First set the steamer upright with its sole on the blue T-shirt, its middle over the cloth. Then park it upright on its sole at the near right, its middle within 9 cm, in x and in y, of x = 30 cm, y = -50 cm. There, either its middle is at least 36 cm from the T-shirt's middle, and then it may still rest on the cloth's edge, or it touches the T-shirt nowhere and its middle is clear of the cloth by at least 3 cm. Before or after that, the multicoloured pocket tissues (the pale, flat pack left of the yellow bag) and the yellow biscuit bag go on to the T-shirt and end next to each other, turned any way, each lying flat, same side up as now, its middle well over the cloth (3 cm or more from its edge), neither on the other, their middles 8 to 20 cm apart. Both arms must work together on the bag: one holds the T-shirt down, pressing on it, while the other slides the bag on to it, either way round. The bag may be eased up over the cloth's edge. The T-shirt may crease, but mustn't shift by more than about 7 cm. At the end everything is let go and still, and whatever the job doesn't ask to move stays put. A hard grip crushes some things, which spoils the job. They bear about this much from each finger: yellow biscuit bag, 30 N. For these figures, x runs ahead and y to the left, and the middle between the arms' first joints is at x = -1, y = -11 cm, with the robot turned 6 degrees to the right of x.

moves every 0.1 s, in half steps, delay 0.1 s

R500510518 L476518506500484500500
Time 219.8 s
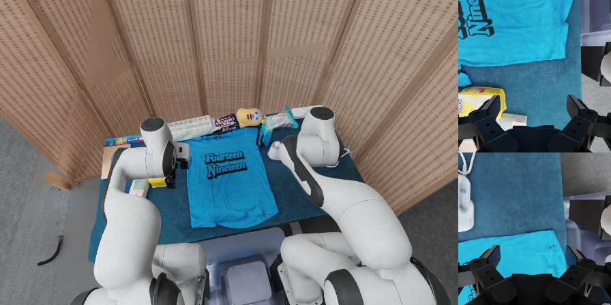C556 R565720377500600500505500400085e570638259 L437721369500600499507499400085e446638252

R499522536500504500500 L455534512500468500500
R498536561500506500500 L434552516500454500500
R499550579498508500500 L425566518498448500500
R499558591496512499500 L421574517498446500500
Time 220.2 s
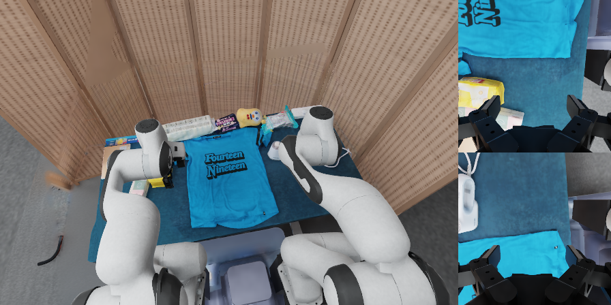C556 R565722381500600502505502400085e569637263 L432724371500600501521501402085e447637254

R499562598496512499500 L423576520496444499500
R500546575494510499500 L446558514496460501500
R500546575496510499500 L446556514496460501500
R498546581496512499500 L442556515498456502500
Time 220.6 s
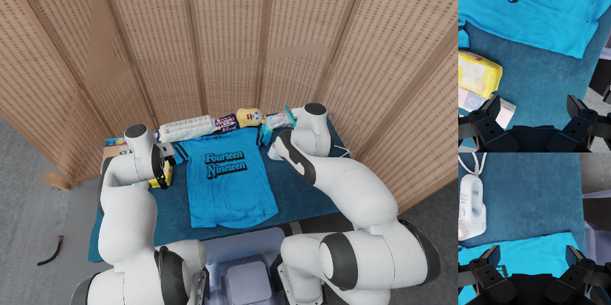C556 R564729392500600501501501400085e569632277 L421732373501600501544500410085e449634262

R500534565498510500500 L453544513498466502500
R498542571498510500500 L445550512498462502500
R499546579498510500500 L438556514498458502500
R498538565498510500500 L451546513498466502500
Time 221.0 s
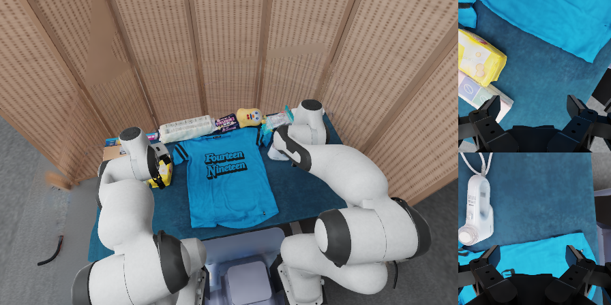C556 R564734401500600501498501400085e568630289 L414738375501600501560500420085e448632268

R496544571498510500500 L444552514496462501500
R497550579498512500500 L440554517496456501500
R498540565498510500500 L450542517496466501500
R496546573498510500500 L441548519496462501500
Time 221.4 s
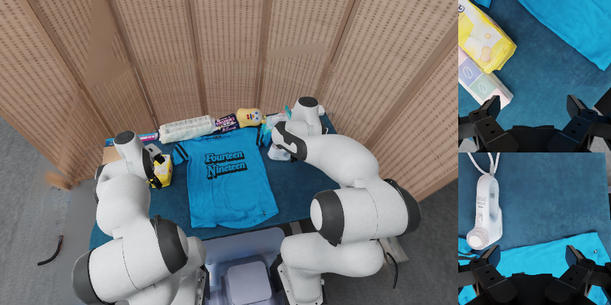C556 R564739410500600501495501400085e568630300 L407744376501600502575500433085e447631276

R497550581498510500500 L435554522496458501500
R497540567498508500500 L448544518498466502500
R496546573498510500500 L441550519496462501500
R497552579498510500500 L437554522496458501500
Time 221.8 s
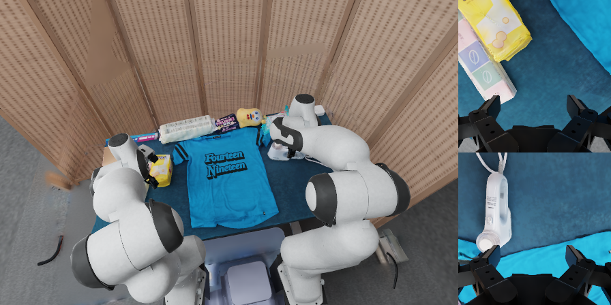C556 R564743418500600500492500400085e567631309 L400749378501600502584500446085e444630283

R498542565500510500500 L450544519496466501500
R498548573500510500500 L441552521496462501500
R497552581500510500500 L435556522496456501500
R497542567500510500500 L448546518498466502500
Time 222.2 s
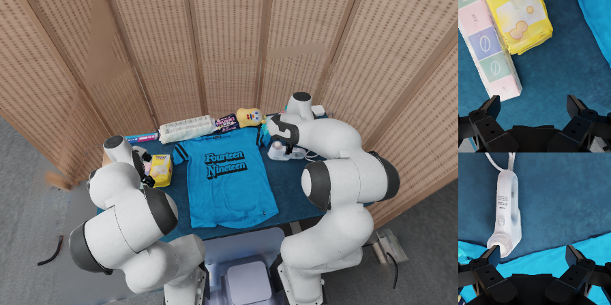C556 R564749426500600500489500401085e567633319 L393754380501600501593500462085e440630291

R497544569498510500500 L446550518498466500500
R497544567498510500500 L448548518498466500500
R497542567500508500500 L450546519498466500500
R498534553500508500500 L462536517498474500500
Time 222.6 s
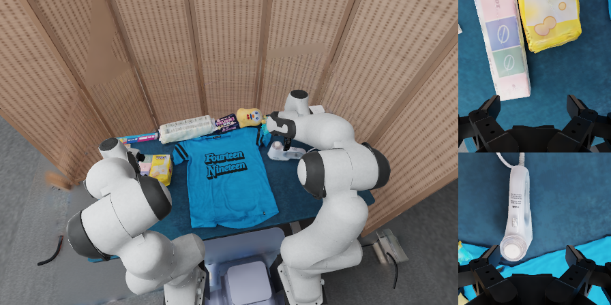C556 R564754435500600500486500401085e567637329 L385761382500600501598500481085e435631299

R499532547500506500500 L466534516498476500500
R498528542500506500500 L473530515498478500500
R499526538500506500500 L473528515498480500500
R499524536500506500500 L475526513498482500500
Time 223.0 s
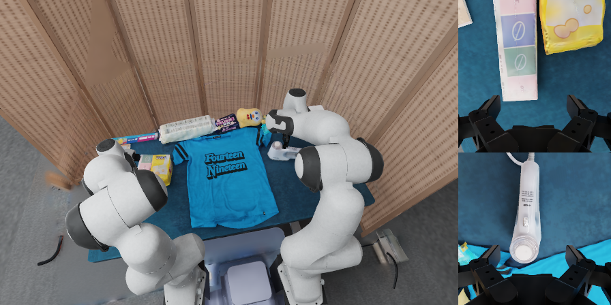C556 R564757441500600500484500401085e567640335 L381764383500600501600500492085e432632304

R500524533500506500500 L477526512500484500500
R498524530500506500500 L477526512500484498500
R499522528500506500500 L480524510500484498500
R499522528500506500500 L480524510500484498500
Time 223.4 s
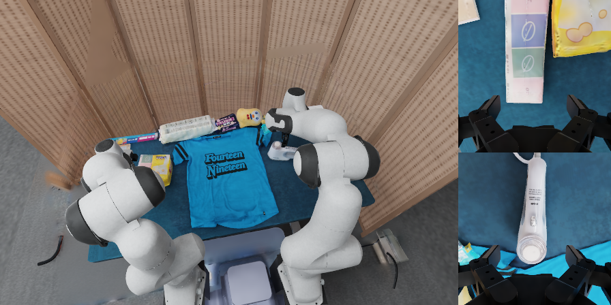C556 R564759444500600500483500401085e567642339 L378766384499600501600501498085e431633307

R499520524 L484520509500488498500
R500516518 L490518510500490498500
R499514514 L494514509500492498500
R500512510 L497512507500494498500
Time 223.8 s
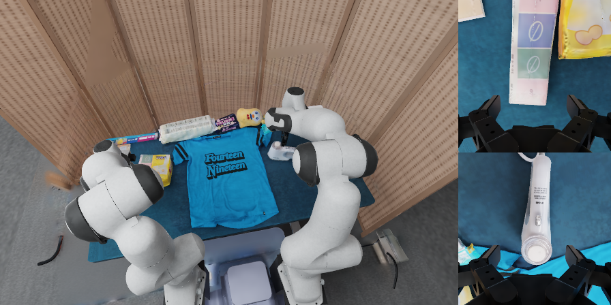C556 R564760446500600500483500402085e566643341 L376768384500600501600500502085e429633308

R500512508 L497512507
R500512508 L498510508
R500510508 L497510506
R499508506 L497508504
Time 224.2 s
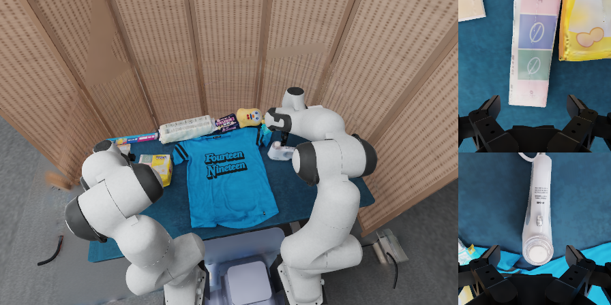C556 R564761447500600500481500402085e566643341 L376768385500600501600500503085e429634309

R499504504 L500504502
hold
hold
hold
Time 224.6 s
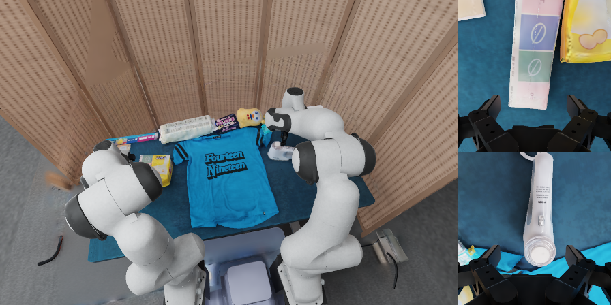C556 R564762447500600500481500402085e567644342 L375769385500600501600499504085e428634310

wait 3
R520520490 L498512512500508500500
R538540481 L493526523500516502500
R548552473 L492536531498520502500
R541564475500498500483 L492548529498518500500
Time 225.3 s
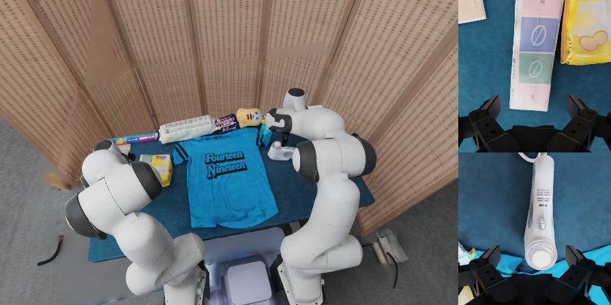C556 R566764447500600500479500402085e567645343 L375770386500600501600500502085e428635312

R526564481500494500483 L493550523498516500500
R513556486500494500487 L495546517498512500500
R504548491500492500500 L496540511498510500500
R503538493500494500500 L498532510500508500500
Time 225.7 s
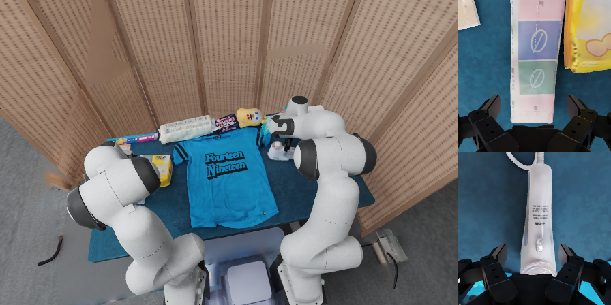C556 R570773445500600500478500402068e569646345 L374776389500600500600500498085e425637317

R503530493500494500500 L498524510500508500500
R503526493500494500500 L500520510500508500500
R505524493500494500500 L500518510500508498500
R505524493500494500500 L500518510500508498500
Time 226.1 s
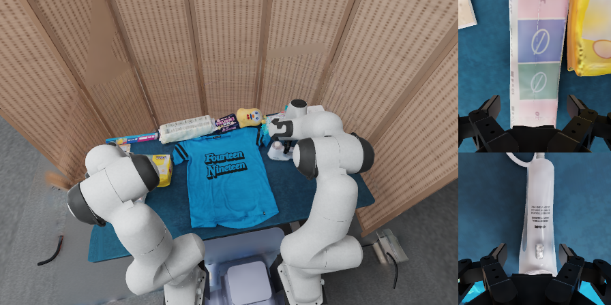C556 R570777445500600500478500402068e569648347 L374779389499600500600501497085e424639320

R505524493500494500500 L500518508500508498500
R505520493500494500500 L500516508500508500500
R505514493500494500500 L501512506502508500500
R505508493500494500500 L501508506502506500500
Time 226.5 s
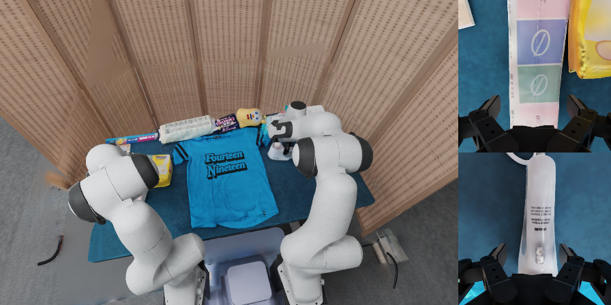C556 R570780445500600500478500402068e569649349 L374781389500600499600500496085e423640321

R505506493500494500500 L503506507500506498500
R505504493500494500500 L503504505500506498500
R505504493 L503504505500506498500
R505502495 L502504502
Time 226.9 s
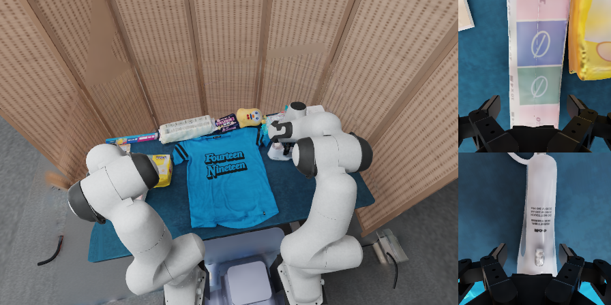C556 R570780444500600500480500402068e569649349 L374782390499600500600501496085e423640321

R503500496
hold
hold
R496498499
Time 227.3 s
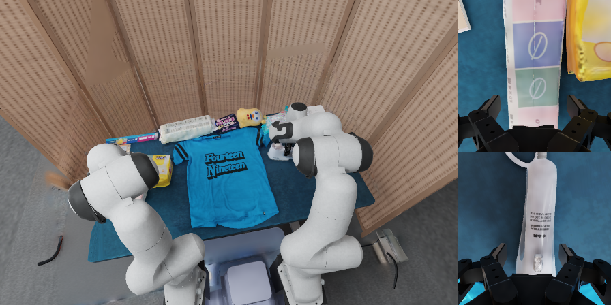C556 R571781444500600500481500402068e569649349 L374782390500600500600500494085e422640322

R496498499
R496498499
R496498499
hold
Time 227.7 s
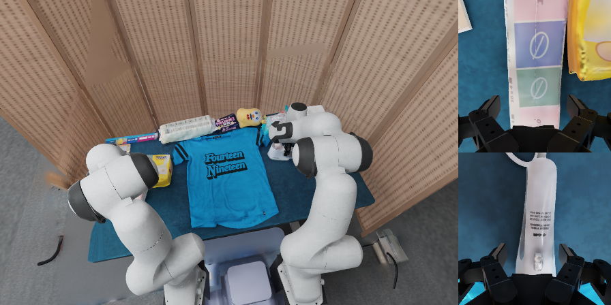C556 R571781444500600500481500402068e569649349 L374782390500600500600500494085e422640322

hold
hold
hold
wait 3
R500498498500500500460
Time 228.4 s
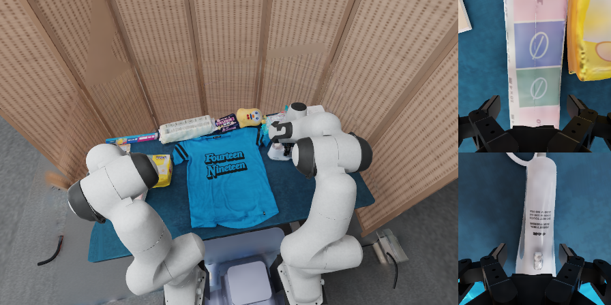C556 R571781444500600500481500402068e569649349 L374782390500600500600500494085e422640322

R500498498500500500460
R500500498500500500460
R500500498500500500460
R502502502500500500460
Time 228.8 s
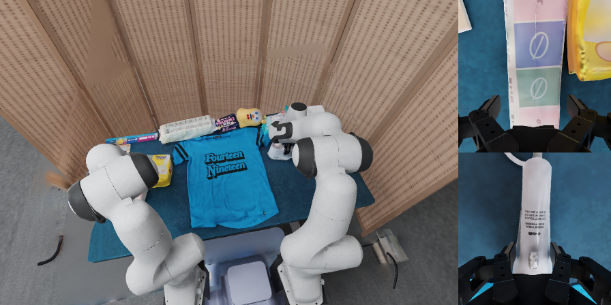C556 R571780443500600500481500402045e569649348 L374782390500600500600500494085e422640322

R502502502500500500460
R502502502500500500460
R502502502500500500460
hold
